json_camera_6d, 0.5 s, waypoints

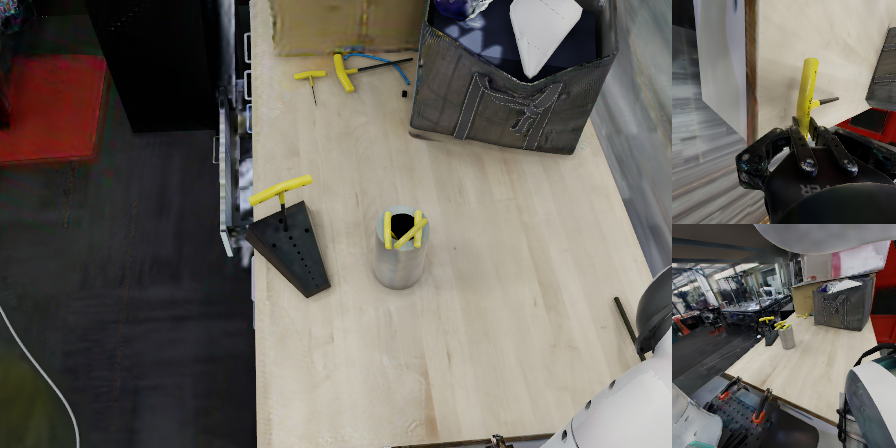R 602 291 1196, -13 -12 98, -12 -98 -13, 21. Camera 1197, -1 -56 -83
{"arm": {"position": [0.602, 0.291, 1.196], "rotation": [-0.984, 0.137, -0.113, -0.122, -0.983, -0.134], "gripper": 0.021}}

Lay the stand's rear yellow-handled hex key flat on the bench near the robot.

{"arm": {"position": [0.605, 0.284, 1.209], "rotation": [-0.976, 0.180, -0.126, -0.158, -0.973, -0.166], "gripper": 0.000}}
